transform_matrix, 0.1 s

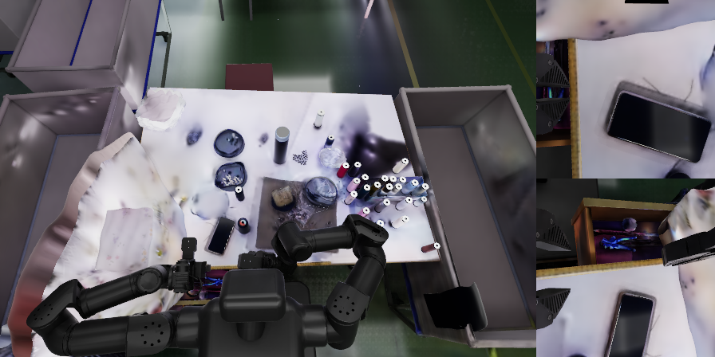R 191 32 312, 6 49 -87, 99 -12 0, 44. L 190 210 305, 15 -1 -99, -4 -100 0, 13. Camera 64 -36 1487, 39 -2 -92, -4 -100 1
right matrix: 0.104 0.993 0.056 0.191 0.866 -0.118 0.486 0.032 0.490 -0.002 -0.872 0.312; gripper: 0.044
left matrix: 0.988 -0.037 0.147 0.190 -0.037 -0.999 -0.005 0.210 0.147 0.000 -0.989 0.305; gripper: 0.013

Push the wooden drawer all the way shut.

right matrix: 0.131 0.988 0.079 0.208 0.852 -0.153 0.500 0.000 0.506 0.001 -0.862 0.326; gripper: 0.045
left matrix: 0.996 -0.020 0.086 0.155 -0.019 -1.000 -0.007 0.206 0.086 0.005 -0.996 0.287; gripper: 0.009
